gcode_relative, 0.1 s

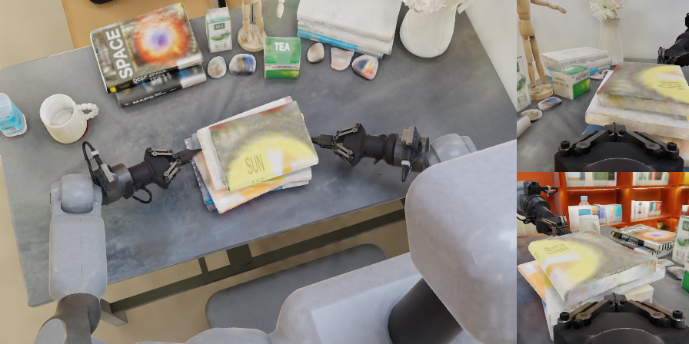R 449 -70 80, 51 80 -32, 84 -54 1, 0. L 498 169 86, 22 -93 -31, -97 -23 0, 0. Camera -8 200 1397, 30 -10 -95, -31 -95 0

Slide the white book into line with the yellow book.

T1 G91 G1 X-8.6 Y0.6 Z0.1
T2 G91 G1 X-1.5 Y-1.3 Z-0.1
